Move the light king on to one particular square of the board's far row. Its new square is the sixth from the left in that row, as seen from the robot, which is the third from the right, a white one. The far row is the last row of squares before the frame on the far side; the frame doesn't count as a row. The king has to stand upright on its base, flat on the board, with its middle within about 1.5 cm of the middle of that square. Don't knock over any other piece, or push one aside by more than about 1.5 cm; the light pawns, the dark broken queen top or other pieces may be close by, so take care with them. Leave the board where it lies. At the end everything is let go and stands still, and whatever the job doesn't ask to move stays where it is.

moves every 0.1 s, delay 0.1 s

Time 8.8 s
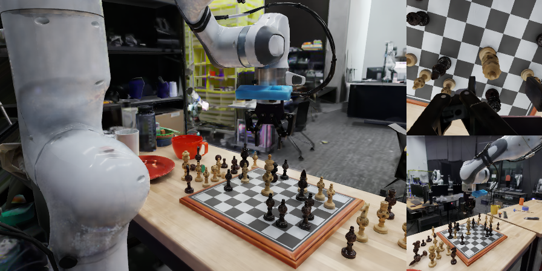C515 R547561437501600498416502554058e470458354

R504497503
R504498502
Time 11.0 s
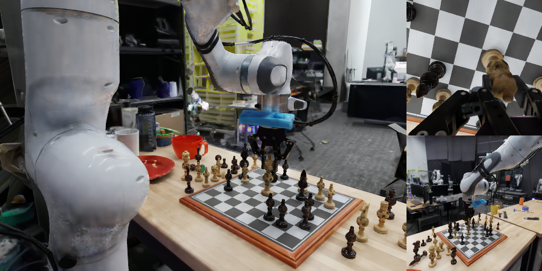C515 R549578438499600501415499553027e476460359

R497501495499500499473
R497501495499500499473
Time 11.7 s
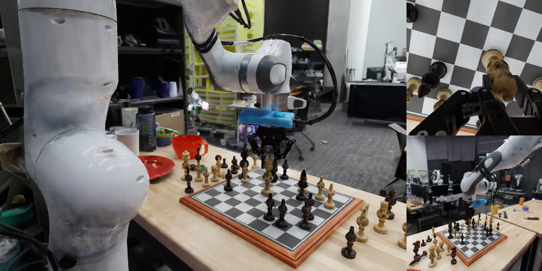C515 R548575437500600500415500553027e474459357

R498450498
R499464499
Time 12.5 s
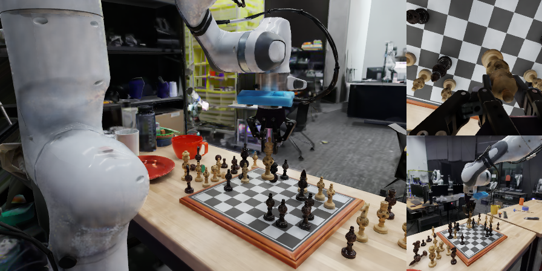C515 R548564436501600500415501553027e470457353

R501495502
R501497502
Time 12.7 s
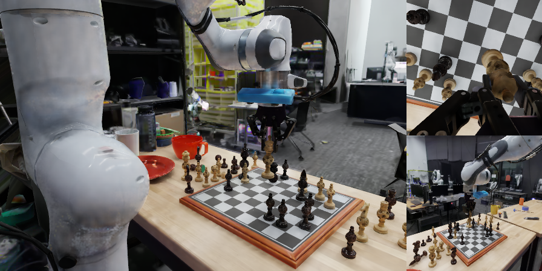C515 R548562436501600500415501553027e470457353

hold
hold
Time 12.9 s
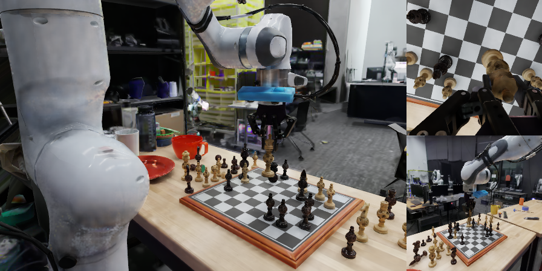C515 R548562436500600500415501553027e470457353

R500502501
R500502501
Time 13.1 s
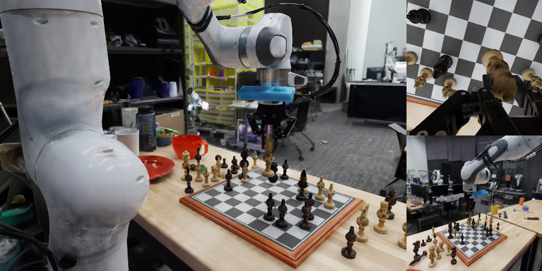C515 R548562436500600500415500553027e470457354

R500502501
hold
hold
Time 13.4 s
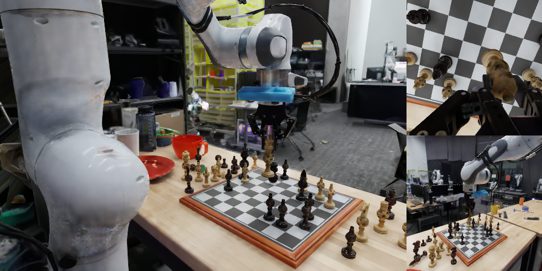C515 R548562436500600499415500553027e470458354

hold
hold
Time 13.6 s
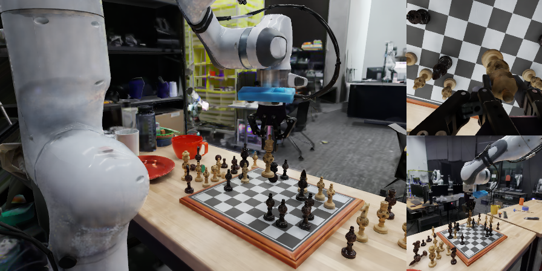C515 R548562436500600499415500553027e470458354

hold
R511496503
R521493505
R537489508
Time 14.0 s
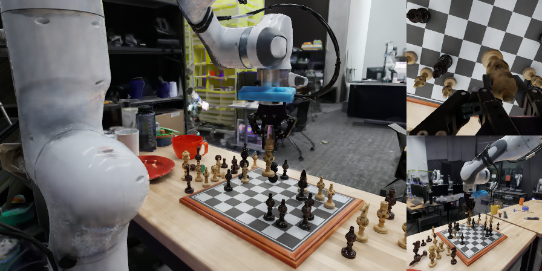C515 R550561438501600500415500553027e471458354

R549487509
R560488510
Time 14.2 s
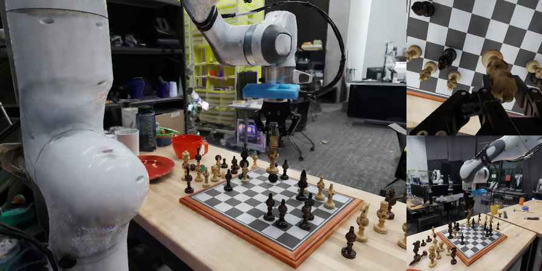C515 R555559439501600501416500555027e474459356

R567490512499497501490
R570499513499496501490
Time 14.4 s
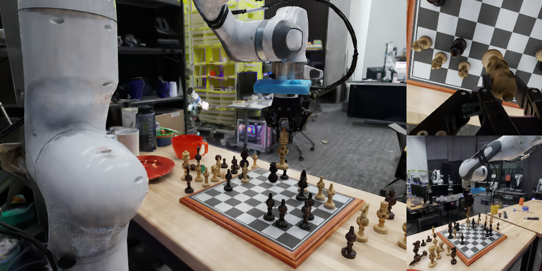C515 R564557440501600501417500556027e479461359

R571506515499496501490
R558518513499496501490
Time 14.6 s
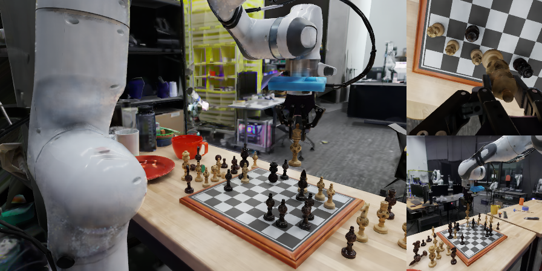C515 R573556442501600501417500556027e485464363

R545527511499496501490
R529531508499496501490
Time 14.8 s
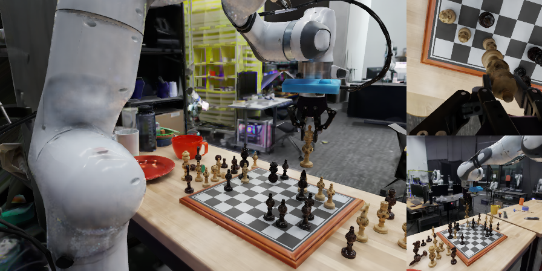C515 R582562444500600501417500556027e492468368

R519530505499496501490
R513525503500496500490
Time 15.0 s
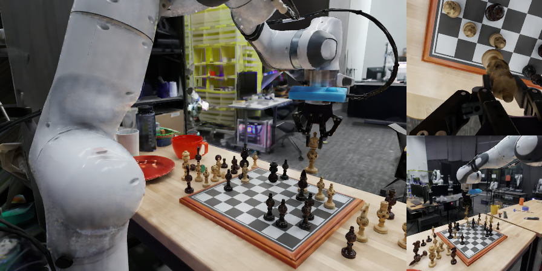C515 R583566445499600500417499556027e494470369

R511522502500497499490
R509519501501497498490
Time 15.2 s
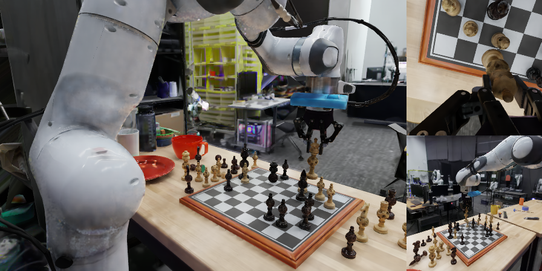C515 R584569445498600499417499555027e496472371

R508518500501497498490
R507517499501497498490
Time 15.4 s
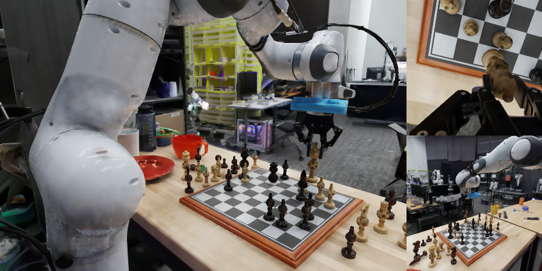C515 R584572446498600499417499555027e497473372

R505516498501497498490
R505514497501497498490
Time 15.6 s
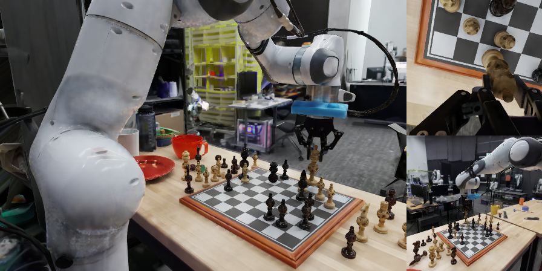C515 R585575446498600499417499555027e498474372

R504512497501497498490
R503509496501497498490
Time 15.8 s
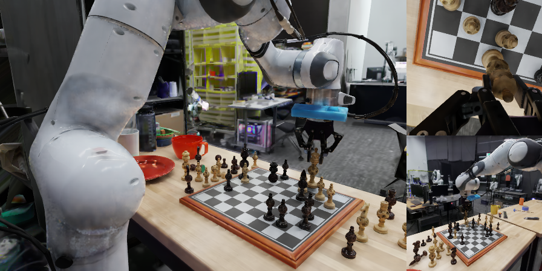C515 R585576446498600499417499556027e499474373

R502507495501497498490
R502505495501497498490
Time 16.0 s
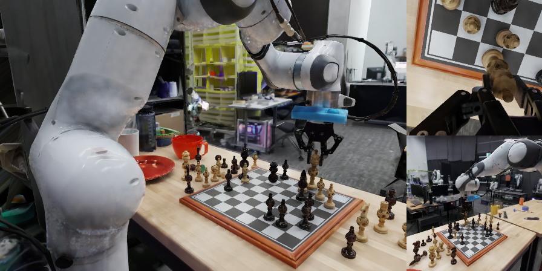C515 R585577446498600499417499556027e499475373

R502503495501497498490
R502503495501497498490
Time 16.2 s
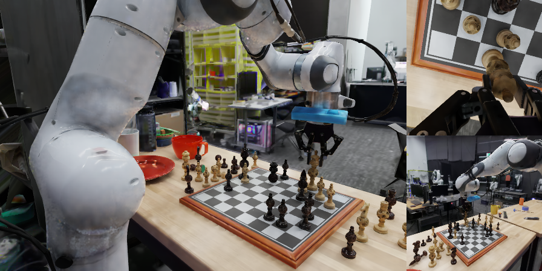C515 R585578446498600499417499556027e499475373

R502503495501497498490
R502503495501497498490
R501503495500497498490
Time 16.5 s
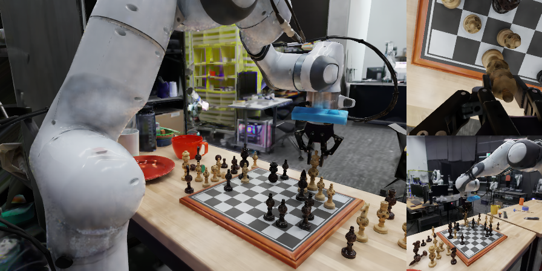C515 R586578446499600500416499555027e499475373

R500503494
R499503494
